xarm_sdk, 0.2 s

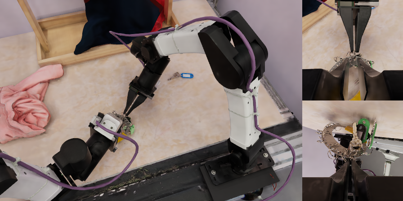R 241 -31 85, -34 63 -70, -71 -66 -25, 6. L 210 4 98, 68 -72 -9, -72 -66 -21, 16. Camera -118 3 724, 50 -15 -85, -30 -95 -1
right.set_servo_cartesian([240.8, -31.1, 85.5, -160.4, 42.4, -33.5])
right.set_gripper_position(55)
left.set_servo_cartesian([210.1, 4.3, 97.9, -113.0, -76.7, -114.2])
left.set_gripper_position(154)

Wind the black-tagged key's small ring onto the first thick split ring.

right.set_servo_cartesian([240.8, -31.0, 85.2, -160.5, 42.4, -33.6])
right.set_gripper_position(0)
left.set_servo_cartesian([214.2, 46.9, 103.9, -139.3, -76.4, -87.3])
left.set_gripper_position(152)
